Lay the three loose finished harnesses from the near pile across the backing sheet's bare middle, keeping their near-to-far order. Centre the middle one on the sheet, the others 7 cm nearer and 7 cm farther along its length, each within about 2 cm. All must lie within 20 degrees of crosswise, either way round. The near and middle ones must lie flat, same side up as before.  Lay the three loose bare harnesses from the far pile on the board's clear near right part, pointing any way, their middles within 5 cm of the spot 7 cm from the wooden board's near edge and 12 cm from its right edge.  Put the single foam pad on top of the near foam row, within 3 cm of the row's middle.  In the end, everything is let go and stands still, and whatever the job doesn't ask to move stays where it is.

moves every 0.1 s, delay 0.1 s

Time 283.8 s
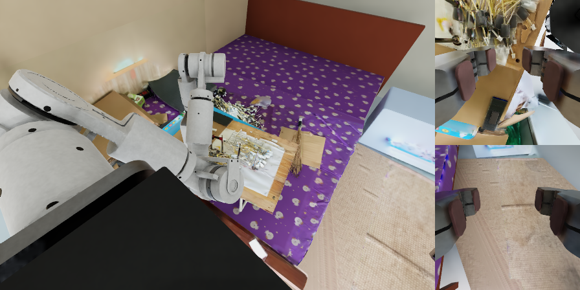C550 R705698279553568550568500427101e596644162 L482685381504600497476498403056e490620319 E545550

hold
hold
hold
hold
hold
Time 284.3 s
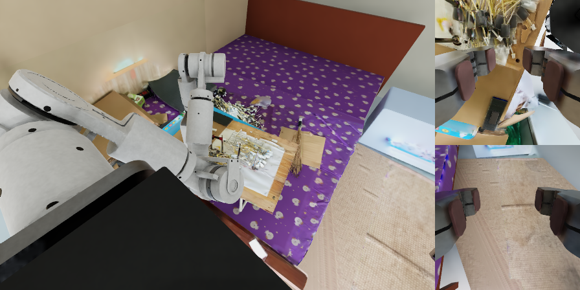C550 R705698279553568550568500427101e596644162 L482685381504600497476498403057e490620319 E545550

hold
hold
hold
hold
hold
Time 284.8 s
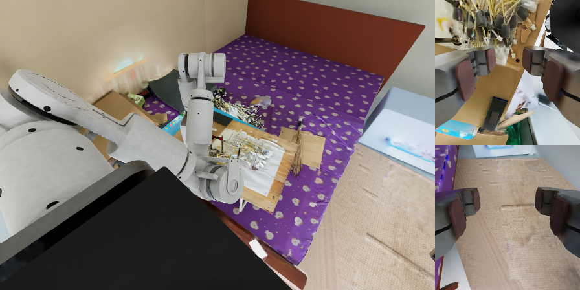C550 R705698279553568550568500427101e596644162 L482685381504600497476498403057e490620319 E545550

hold
hold
hold
hold
hold
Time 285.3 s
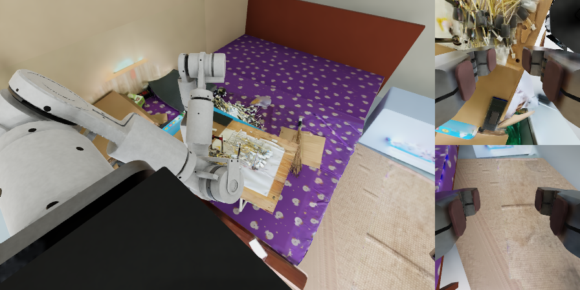C550 R705698279553568550568500427101e596644162 L482685381504600497476498403056e490620319 E545550

hold
hold
L499506501500500500479
L498511502500499500480
L498512500500499500493
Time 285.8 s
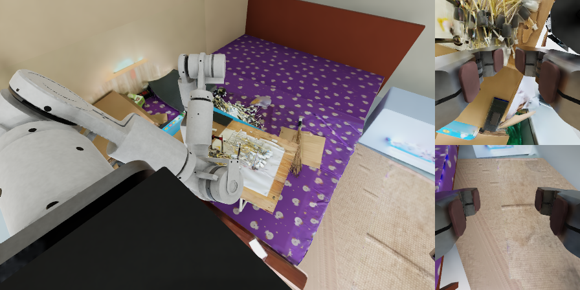C550 R705698279553568550568500427101e596644162 L482686382505600498476499403033e489621318 E545550

L499511500500499500492
L499509500
L500508500
L500505500e492508499
Le493507500
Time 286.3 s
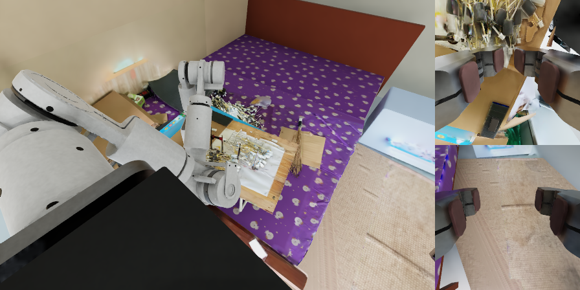C550 R705698279553568550568500427101e596644162 L482691382505600498478499403027e487623316 E545550

hold
hold
hold
hold
hold
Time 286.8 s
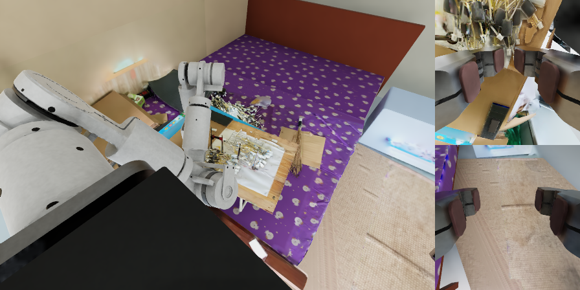C550 R705698279553568550568500427101e596644162 L482692382505600498478499403027e486624317 E545550

hold
hold
hold
hold
hold
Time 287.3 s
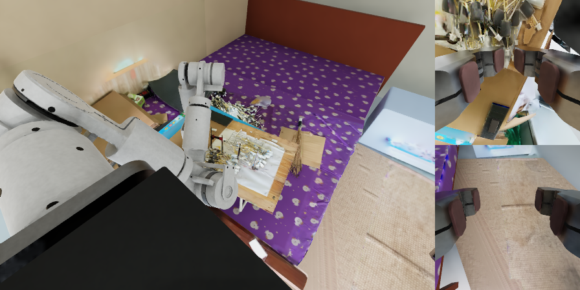C550 R705698279553568550568500427101e596644162 L482692382505600498478499403027e486624317 E545550

hold
hold
hold
hold
hold
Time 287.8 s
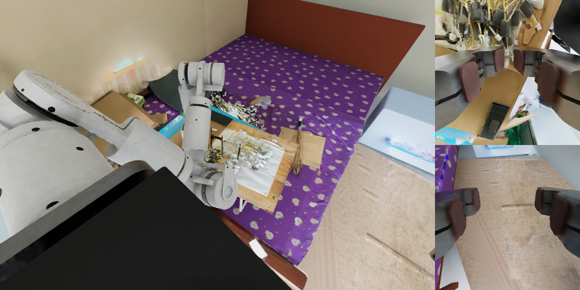C550 R705698279553568550568500427101e596644162 L482692382505600498478499403027e486624317 E545550

hold
hold
hold
hold
hold
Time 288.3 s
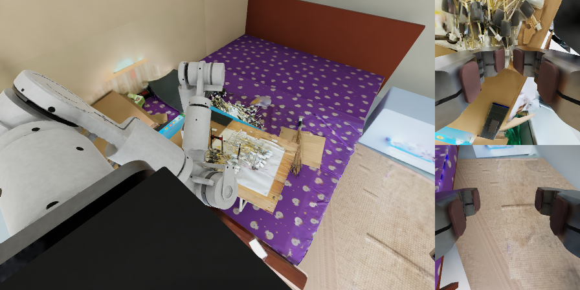C550 R705698279553568550568500427101e596644162 L482692382505600498478499403026e486624317 E545550

hold
hold
hold
hold
hold
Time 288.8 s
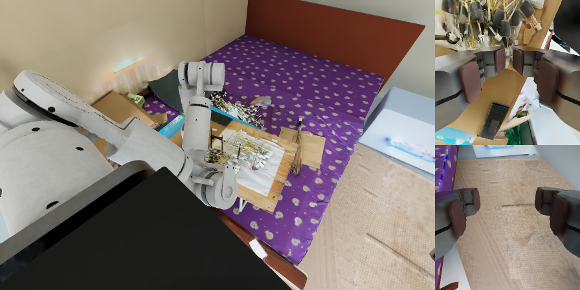C550 R705698279553568550568500427101e596644162 L482692382505600498478499403025e486624317 E545550

hold
hold
hold
hold
hold
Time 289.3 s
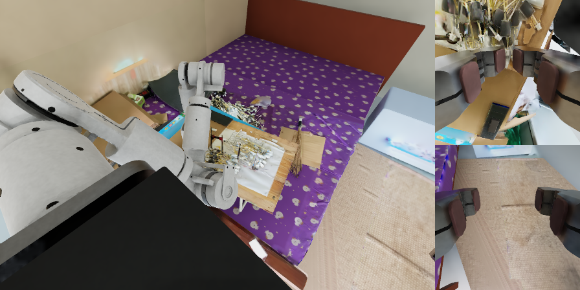C550 R705698279553568550568500427101e596644162 L482692382505600498478499403023e486624317 E545550

hold
hold
hold
hold
hold
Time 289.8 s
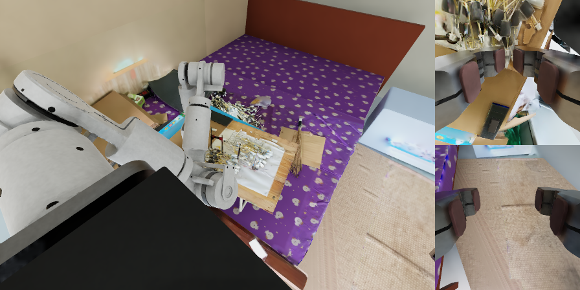C550 R705698279553568550568500427101e596644162 L482692382505600498478499403024e486624317 E545550

hold
hold
hold
hold
hold
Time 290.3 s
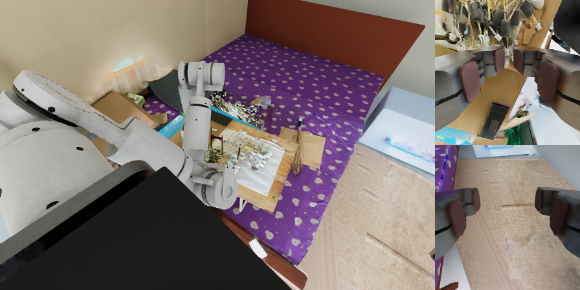C550 R705698279553568550568500427101e596644162 L482692382505600498478499403024e486624317 E545550

hold
hold
hold
hold
hold
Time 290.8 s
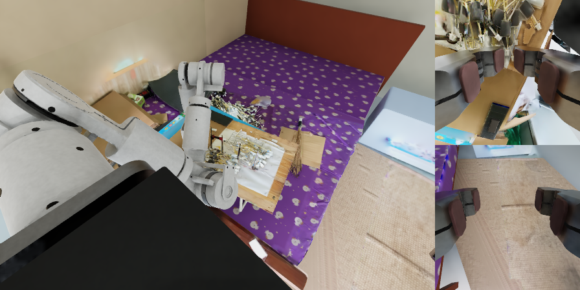C550 R705698279553568550568500427101e596644162 L482692382505600498478499403025e486624317 E545550

hold
hold
hold
hold
hold
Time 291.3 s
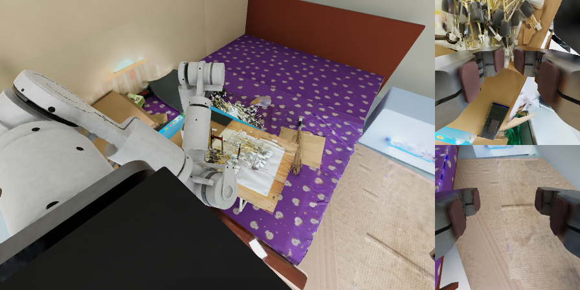C550 R705698279553568550568500427101e596644162 L482692382505600498478499403025e486624317 E545550

hold
hold
hold
hold
hold
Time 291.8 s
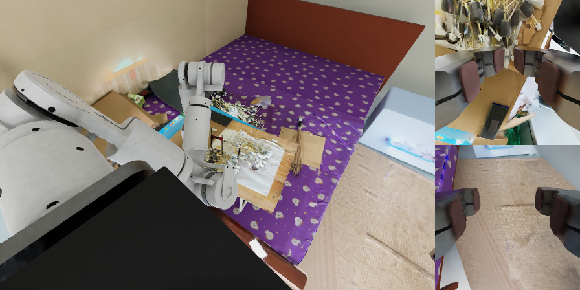C550 R705698279553568550568500427101e596644162 L482692382505600498478499403027e486624317 E545550

hold
hold
hold
L500501500
L500502500
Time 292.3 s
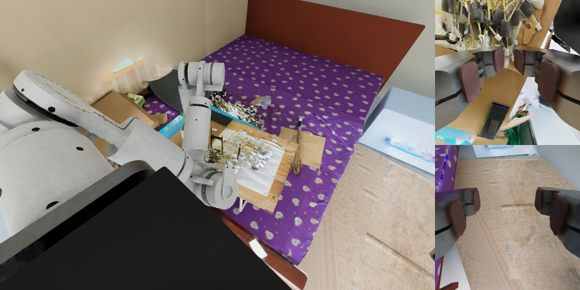C550 R705698279553568550568500427101e596644162 L482692382505600498478499403027e486624317 E545550

L500502501
L501502500
L500502500e494505500
Le494506500
L499502500
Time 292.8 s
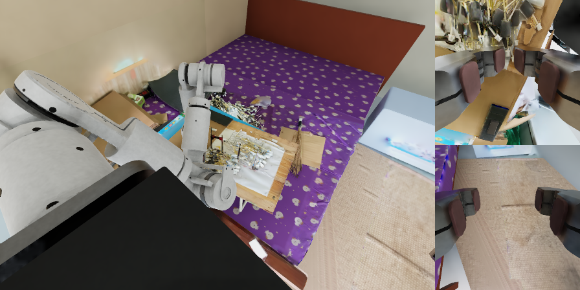C550 R705698279553568550568500427101e596644162 L482692382505600498478499403025e485625317 E545550

L500502500500500500494
L500501500500500500492
hold
L500501500
L500501500500500500496
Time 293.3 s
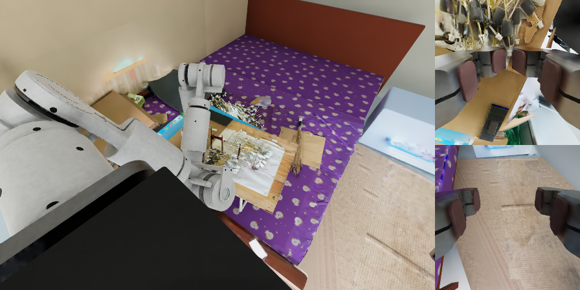C550 R705698279553568550568500427101e596644162 L482693382504600498478499403017e484626317 E545550

hold
L500501500500500500505
hold
hold
hold
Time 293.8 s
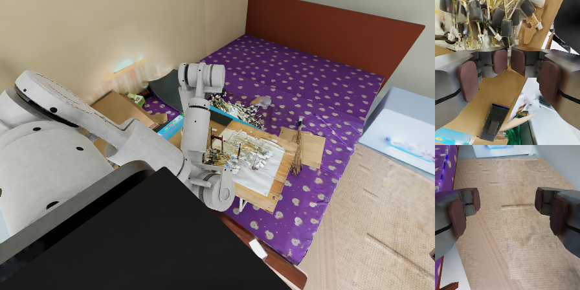C550 R705698279553568550568500427101e596644162 L482693382505600498478499403013e484626317 E545550

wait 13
L500498500
L500497500
L500496500
L499495500e501499503
L499494500
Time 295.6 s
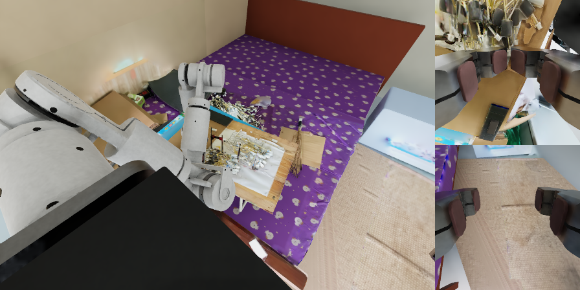C550 R705698279553568550568500427101e596644162 L482692382505600498478499403013e485625317 E545550

L499493500
L500493499
L500494499
L500497500
hold
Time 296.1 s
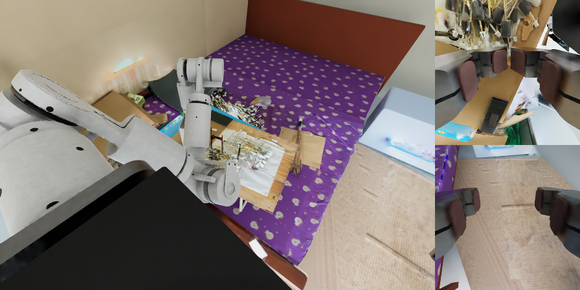C550 R705698279553568550568500427101e596644162 L481689382504600498478499402013e488622318 E545550

hold
hold
L493490503500501500500
L486481506500502500500
L477483517500505500500
L467486525500507500500
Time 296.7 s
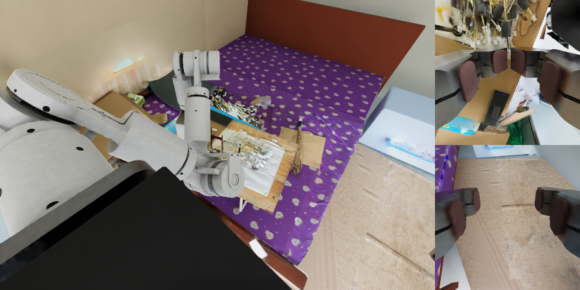C550 R705698279553568550568500427101e596644162 L477684384504600497474499403013e489619323 E545550

L463491532501510500500
L463495537501512500500e465505545
L465499542500517500500e461503545
L467502545500521500500
L468503547500522500500
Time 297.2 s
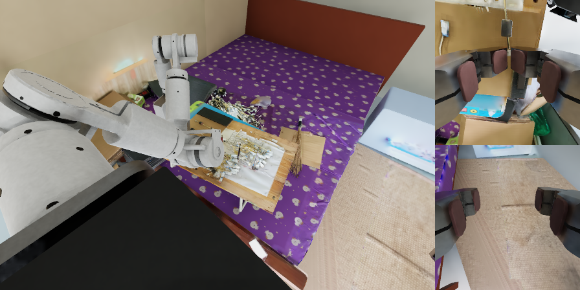C550 R705698279553568550568500427101e596644162 L459681402504600496450499414013e474620345 E545550

L469504548500522500500
L480508545500517501500
L490511542500511501500
L499515528500506500500
L504518515
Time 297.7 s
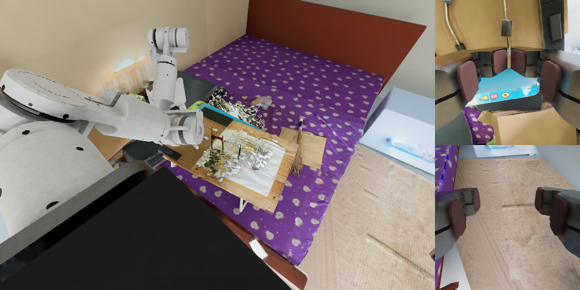C550 R705698279553568550568500427101e596644162 L449686426503600496426500433013e459616361 E545550

L504520506
L501519502
L500511500
L500502499e495504499
Le495503500
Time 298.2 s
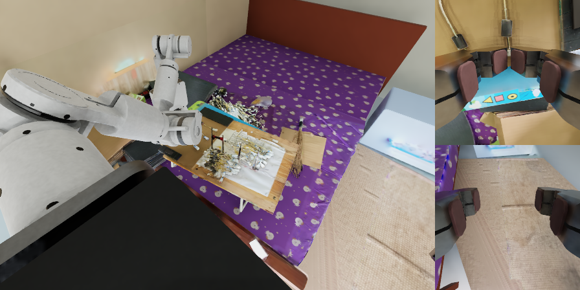C550 R705698279553568550568500427101e596644162 L451693429503600496425500434013e457617361 E545550

hold
hold
hold
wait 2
L500499500500497500500
L500497501500495500500
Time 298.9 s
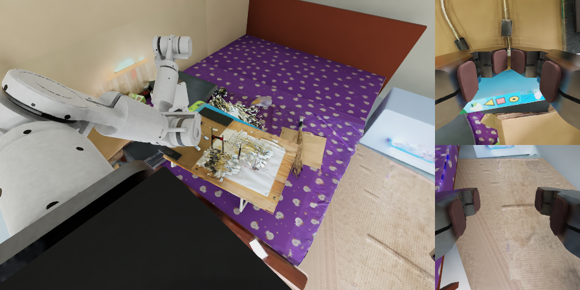C550 R705698279553568550568500427101e596644162 L452693429504600496425500434013e457617361 E545550

L500498501500494500500
L501500501500492500500
L501503500500495500500
L500504499
L500503499
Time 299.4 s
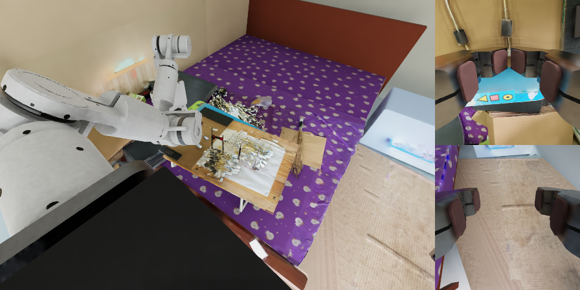C550 R705698279553568550568500427101e596644162 L451693429504600496432500427013e458617361 E545550

hold
hold
hold
L500500500500499500511
L500500500500499500511
hold
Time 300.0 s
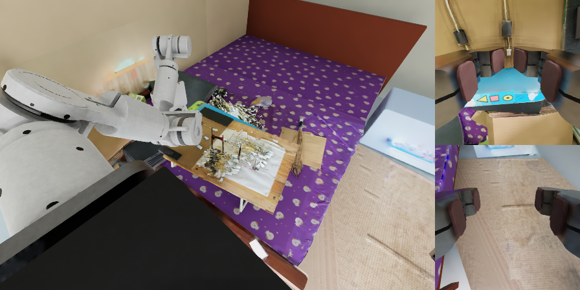C550 R705698279553568550568500427101e596644162 L451693429504600496433500426022e458617361 E545550

hold
hold
hold
hold
hold
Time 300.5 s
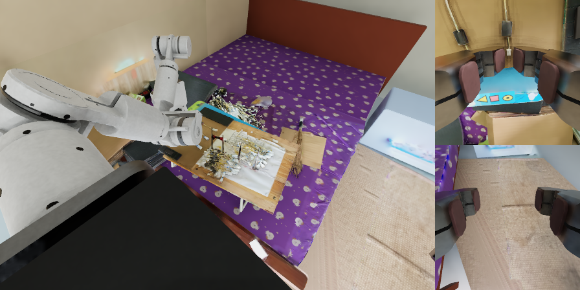C550 R705698279553568550568500427101e596644162 L451693429504600496433500426023e458617361 E545550

hold
hold
L500498500500500500507
L500495500500500500507
L500489500500500500514
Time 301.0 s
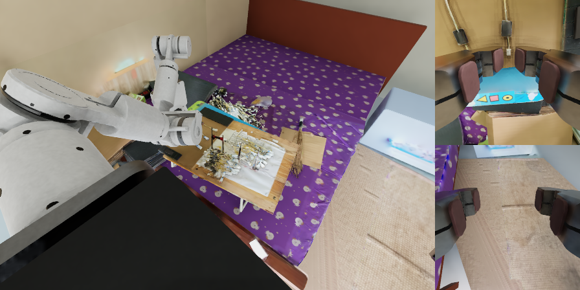C550 R705698279553568550568500427101e596644162 L451693429504600496433499426027e458617361 E545550

L500483501500501500517
L512485506500492499505
L524490510501483499500
L538487514500474499500
L550484517499467498500
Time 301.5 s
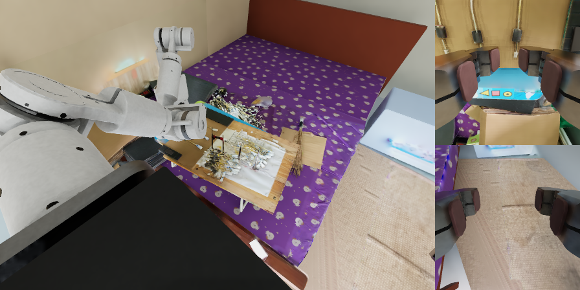C550 R705698279553568550568500427101e596644162 L457686431504600497448499414043e463611363 E545550

L556482518500465498507
L556483516500465498505
L558488512500465498500e526479496
L562491509500465498505e526483492
L564498502501466499505
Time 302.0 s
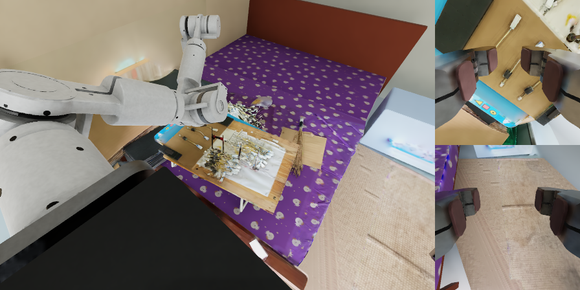C550 R705698279553568550568500427101e596644162 L486679439508600501516500401051e480597362 E545550

L566502498501466499500
L569506493500468498500
L566507493501468498505e520494482
L562509492501469499505e515496486
L555511493501471500500
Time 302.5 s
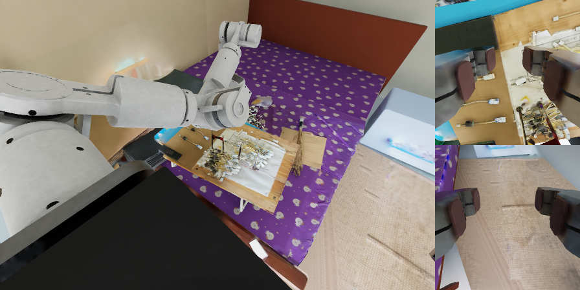C550 R705698279554568550568500427101e596644162 L521680439507599508574500433057e493591354 E545550

L534515497501483499500
L517520499500496500500
L506512501e494504506
L500504500e495505504
hold
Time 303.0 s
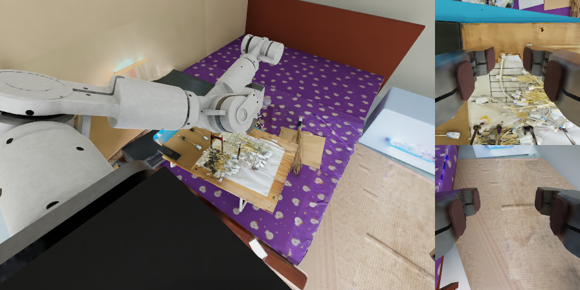C550 R705698279553568550568500427101e596644162 L535688437506599510586500449058e496590352 E545550

hold
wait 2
L499503501500500499483
L497506503500500499483
L496509503500500500488
L496510503499500500493
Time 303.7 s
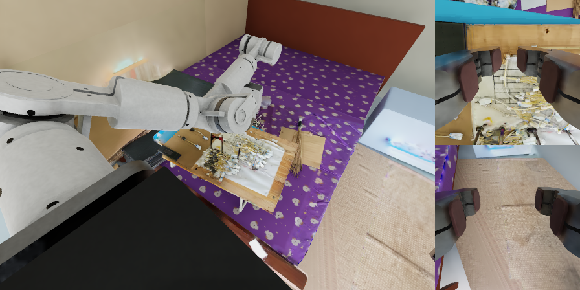C550 R705698279553568550568500427101e596644162 L534689438506599510586500450028e495591352 E545550

L498509502e491508507
L499508502500500500495e491510505
L498504502
L499502500
hold
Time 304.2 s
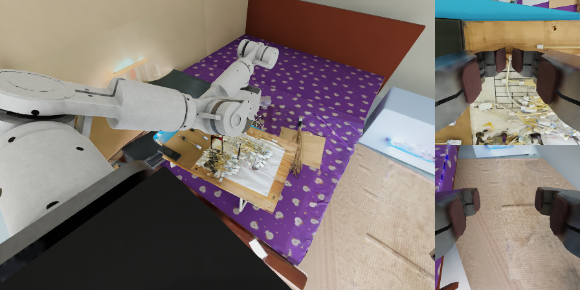C550 R705698279553568550568500427101e596644162 L533693438506599509586499449024e492594354 E545550

hold
hold
hold
hold
hold
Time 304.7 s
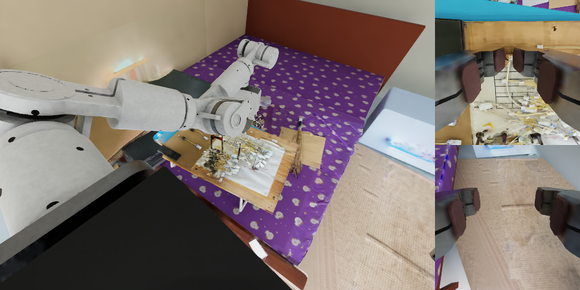C550 R705698279553568550568500427101e596644162 L533693438506599509586499449025e492594354 E545550

hold
hold
hold
hold
hold
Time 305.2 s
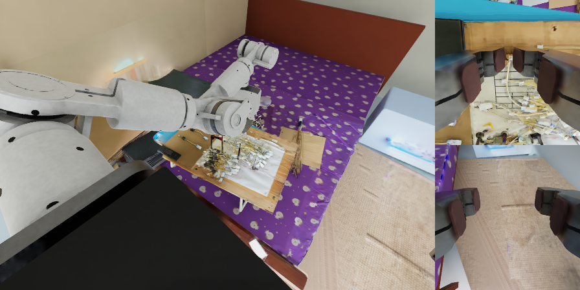C550 R705698279553568550568500427101e596644162 L533693438506599509586499449025e492594354 E545550

hold
hold
hold
hold
hold
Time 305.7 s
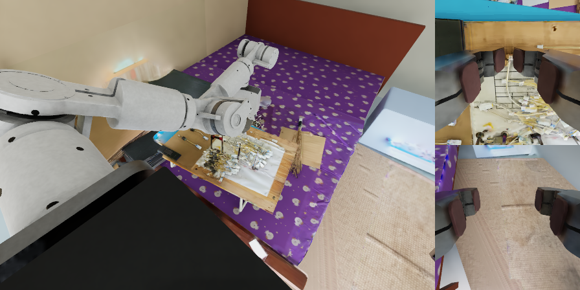C550 R705698279553568550568500427101e596644162 L533693438506599509586499449025e492594354 E545550

hold
hold
hold
hold
hold
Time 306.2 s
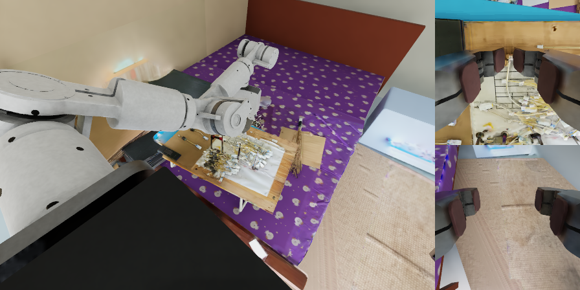C550 R705698279553568550568500427101e596644162 L533693438506599509586499449025e492594354 E545550

hold
hold
hold
hold
hold
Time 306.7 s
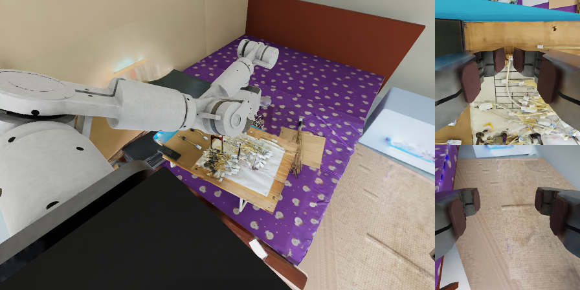C550 R705698279553568550568500427101e596644162 L533693438506599509586499449025e492594354 E545550

hold
hold
hold
hold
hold
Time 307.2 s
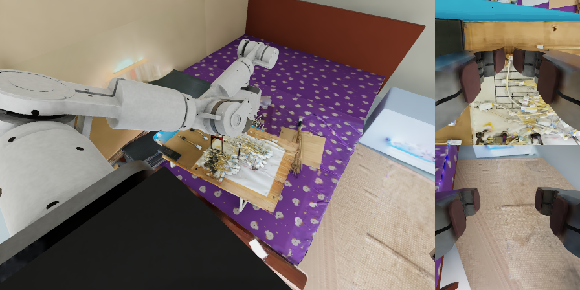C550 R705698279553568550568500427101e596644162 L533693438506599509586499449025e492594354 E545550

hold
hold
hold
hold
hold
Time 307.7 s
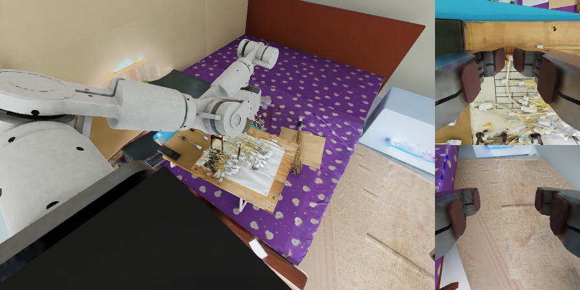C550 R705698279553568550568500427101e596644162 L533693438506599509586499449025e492594354 E545550

hold
hold
hold
hold
hold
